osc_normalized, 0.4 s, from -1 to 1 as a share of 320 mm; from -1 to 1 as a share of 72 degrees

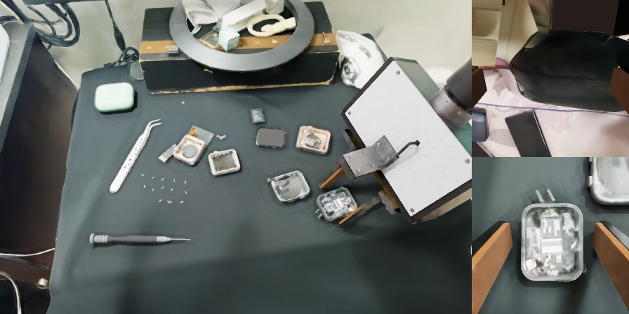R 539 -92 19, -8 42 -91, 98 19 0, 48. L 481 485 80, 29 2 -96, 5 -100 -1, 74. Camera 382 61 433, 49 -8 -87, -15 -99 0

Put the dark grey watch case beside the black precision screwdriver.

[-0.001, -0.001, 0.082, 0.000, 0.000, 0.000, -0.45, 0.000, 0.000, 0.000, 0.000, 0.000, 0.000, -1.00]
